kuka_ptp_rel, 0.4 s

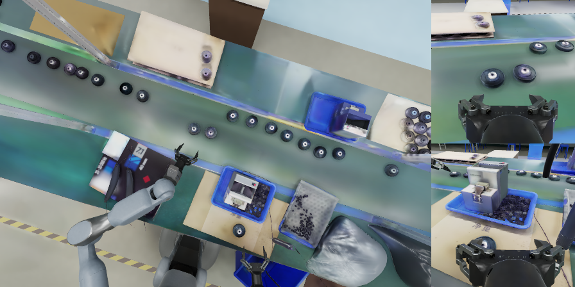R joints -117 72 69 135 25 -29 -31, 301 -326 97, 78 23 -58, 27 -96 -1, 103. L joints -2 -48 47 -86 -94 23 -39, 708 169 70, 75 -10 -65, -13 -99 1, 92. Camera 725 27 1082, 5 1 -100, 30 -95 0

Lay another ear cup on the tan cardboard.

L: PTP_REL {A1 -0.84, A2 -6.14, A3 -1.80, A4 11.74, A5 1.20, A6 0.55, A7 1.26}
L: GRIP(93.5)
